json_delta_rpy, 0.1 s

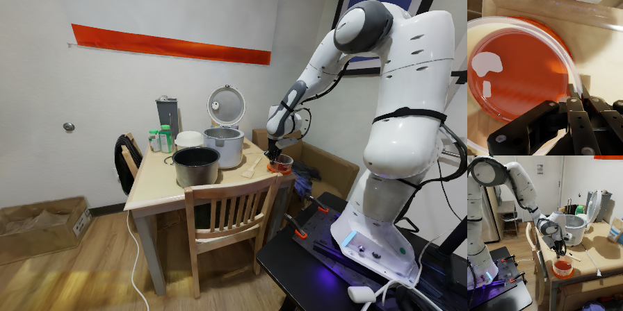R 479 -171 60, -2 -10 -99, 17 98 -10, 6. Camera 16 574 481, 67 -61 -42, -65 -76 5

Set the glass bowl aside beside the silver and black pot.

{"arm": {"position": {"x": 2.4, "y": 25.1, "z": 4.9}, "rotation": {"roll": 0.0, "pitch": -0.1, "yaw": 3.2}, "grip": 0.00}}
